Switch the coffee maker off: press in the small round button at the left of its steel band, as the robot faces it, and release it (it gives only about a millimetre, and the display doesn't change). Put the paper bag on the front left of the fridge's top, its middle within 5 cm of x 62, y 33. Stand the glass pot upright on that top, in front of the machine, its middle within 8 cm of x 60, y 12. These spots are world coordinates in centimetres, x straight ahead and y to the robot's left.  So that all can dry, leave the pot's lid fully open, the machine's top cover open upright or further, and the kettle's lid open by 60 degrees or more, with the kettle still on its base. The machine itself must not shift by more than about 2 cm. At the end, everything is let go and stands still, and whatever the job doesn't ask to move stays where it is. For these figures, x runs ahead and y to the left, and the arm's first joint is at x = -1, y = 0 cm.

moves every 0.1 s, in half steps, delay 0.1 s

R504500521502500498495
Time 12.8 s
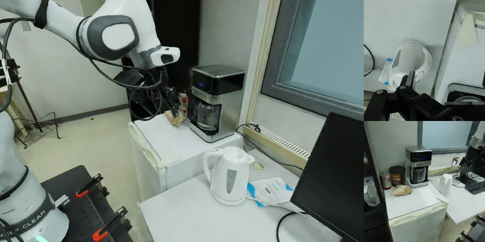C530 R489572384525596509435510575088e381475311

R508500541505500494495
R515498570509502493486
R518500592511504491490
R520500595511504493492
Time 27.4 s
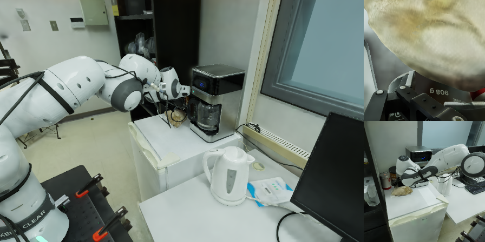C530 R504639512529592527436498577088e443546390

R501502508
R501500506
R501498506
R499498506
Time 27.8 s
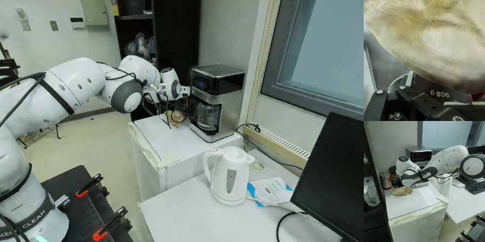C530 R504640512529592527436498577088e443547390

R500498504
hold
hold
R502502496
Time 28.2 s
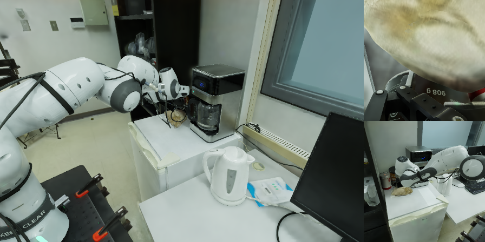C530 R504639514531591527436500576088e441548391

hold
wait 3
R479500490
R460500482
R435500471
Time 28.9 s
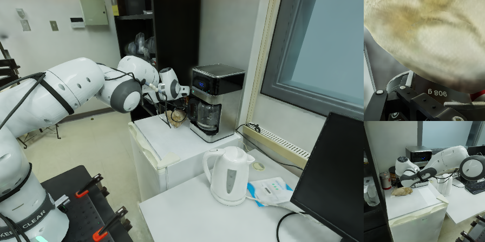C530 R504640513531591526435500576088e441547391

R418494461
R409488450
R406484442
R404484436
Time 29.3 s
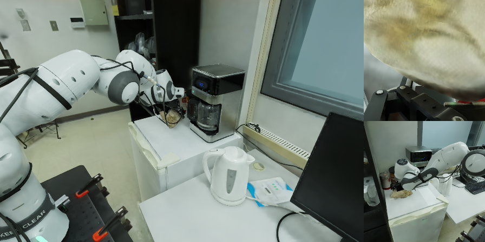C530 R494641512530592527435499576088e440540391

R405484432
R405484430
R403484427
R403484427
